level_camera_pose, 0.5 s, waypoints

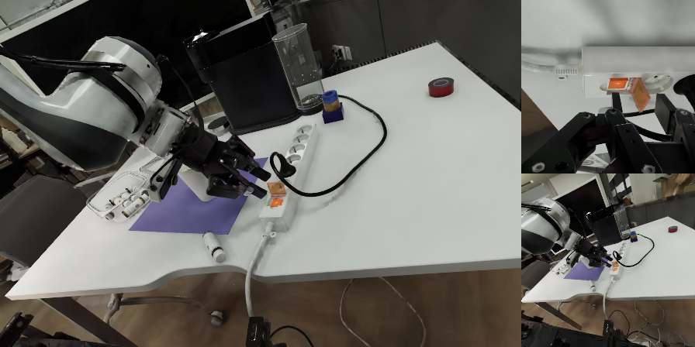R -119 298 422, 58 81 -6, 27 -12 96, 39. Camera 376, -22 53 82, 93 38 0
R470575355558581494527488596039

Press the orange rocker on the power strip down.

R473575356559581495525488596039
